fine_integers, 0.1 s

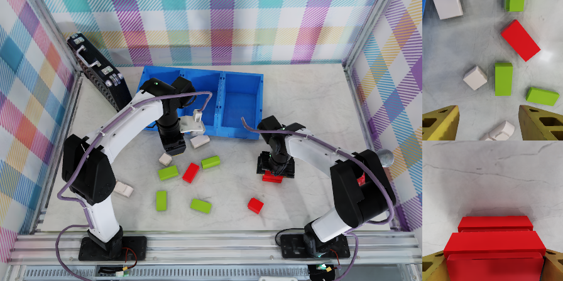R 226 -202 43, 1 0 -100, -16 -99 0, 63. L 285 117 152, 0 0 -100, -95 -32 0, 49. Camera -165 -12 950, 50 1 -87, -1 -100 -2
22585,-20166,4299,31287,-2449,203,6290,28503,11747,15210,25470,-18375,-75,4932

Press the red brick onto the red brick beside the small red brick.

22604,-20188,4277,31281,-2483,206,2201,28487,11759,15188,25469,-18373,-88,4854
